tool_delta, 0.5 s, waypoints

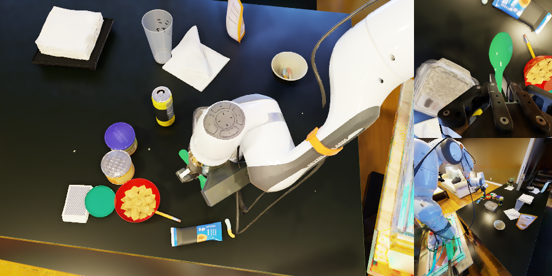R -17 875 350, -15 98 12, -83 -6 -56, 16. Camera 1011, 1 89 46, 100 -1 0

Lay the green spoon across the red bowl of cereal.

R462612537494504455485
